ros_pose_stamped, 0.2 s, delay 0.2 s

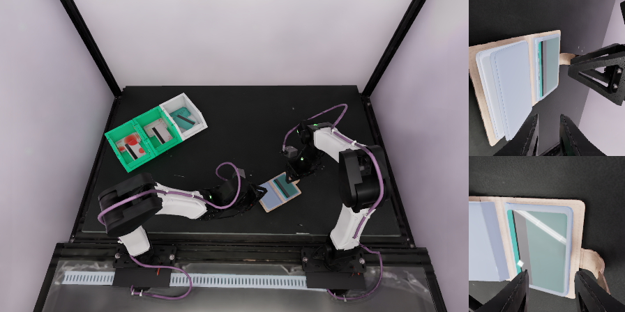R 276 -194 44, -17 28 -94, 47 -82 -33, 33. L 206 -81 76, 43 -72 -55, 27 -47 84, 15. Camera -171 -12 956, 51 3 -86, 2 -100 -2
right_pose: {position: {x: 0.2757, y: -0.1941, z: 0.0439}, orientation: {x: -0.952, y: -0.256, z: 0.048, w: 0.160}}
right_gripper: {position: 0.0334}
left_pose: {position: {x: 0.2061, y: -0.0808, z: 0.0764}, orientation: {x: 0.848, y: 0.232, z: 0.129, w: 0.458}}
left_gripper: {position: 0.0152}

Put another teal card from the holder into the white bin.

right_pose: {position: {x: 0.2759, y: -0.1976, z: 0.0362}, orientation: {x: -0.951, y: -0.258, z: 0.055, w: 0.162}}
right_gripper: {position: 0.0340}
left_pose: {position: {x: 0.2132, y: -0.0918, z: 0.0871}, orientation: {x: 0.838, y: 0.226, z: 0.132, w: 0.479}}
left_gripper: {position: 0.0164}
